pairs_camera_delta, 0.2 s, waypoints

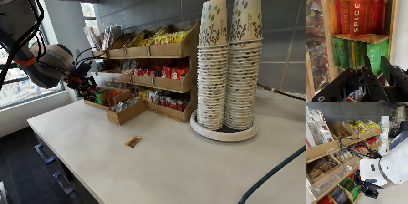R -324 -45 845, 48 50 72, -43 85 -31, 24. Camera 329, -12 -92 -38

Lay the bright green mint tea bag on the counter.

position x=+2 y=-1 z=+0 rotation rx=+0.0 ry=+0.2 rz=+0.0 grip=+1
